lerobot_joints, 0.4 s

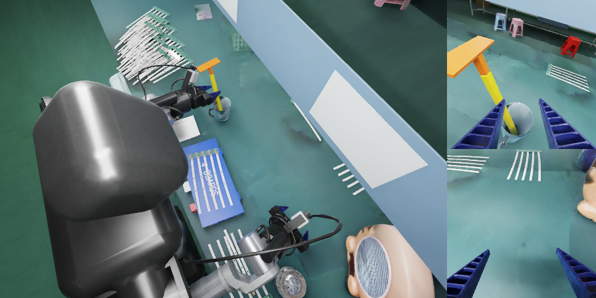R joints 3 -9 2 -119 -12 56 -94, 434 -222 108, 79 11 -60, 14 -99 0, 103. L joints 20 7 11 -140 2 43 64, 390 366 243, 92 26 -30, 33 -92 21, 52. Camera 142 -192 969, 19 37 -91, 89 -46 0
{"right_j1.pos": 2.6, "right_j2.pos": -8.5, "right_j3.pos": 1.5, "right_j4.pos": -119.0, "right_j5.pos": -12.4, "right_j6.pos": 55.7, "right_j7.pos": -94.4, "right_grip.pos": 100, "left_j1.pos": 19.9, "left_j2.pos": 7.2, "left_j3.pos": 11.0, "left_j4.pos": -140.0, "left_j5.pos": 1.7, "left_j6.pos": 43.3, "left_j7.pos": 64.4, "left_grip.pos": 50}

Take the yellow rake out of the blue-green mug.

{"right_j1.pos": 2.6, "right_j2.pos": -8.5, "right_j3.pos": 1.5, "right_j4.pos": -119.0, "right_j5.pos": -12.4, "right_j6.pos": 55.7, "right_j7.pos": -94.4, "right_grip.pos": 100, "left_j1.pos": 21.6, "left_j2.pos": 5.9, "left_j3.pos": 12.2, "left_j4.pos": -140.2, "left_j5.pos": -5.2, "left_j6.pos": 39.9, "left_j7.pos": 54.5, "left_grip.pos": 49}
